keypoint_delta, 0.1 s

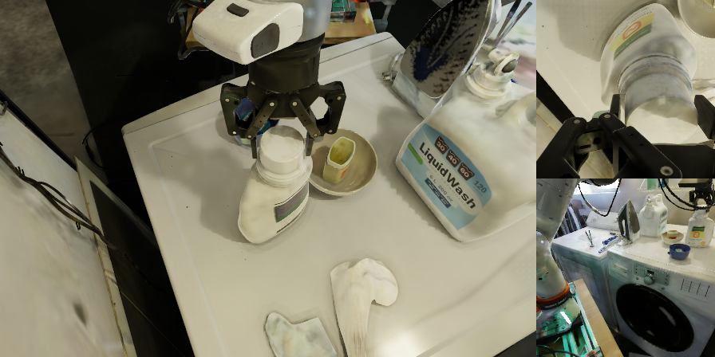R 13 392 245, 0 97 -24, 100 0 1, 65. Camera 595, -1 89 46, 100 1 0

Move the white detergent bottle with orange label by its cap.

R497481500543500498461500501
